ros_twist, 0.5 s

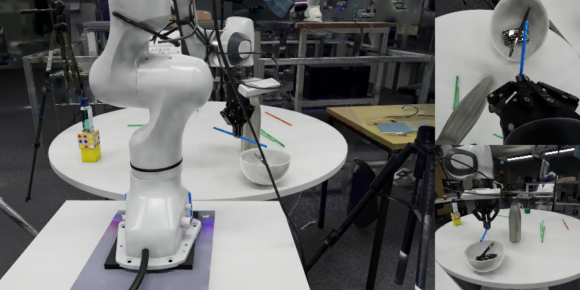R 360 -197 125, 0 -2 -100, -62 78 -2, 7. Camera -728 -139 478, 94 1 -34, 1 -100 0

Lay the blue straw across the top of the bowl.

twist: {linear: {x: -0.107, y: -0.121, z: -0.042}, angular: {x: 0.00, y: -0.01, z: -0.01}}
gripper: {position: 0.000}
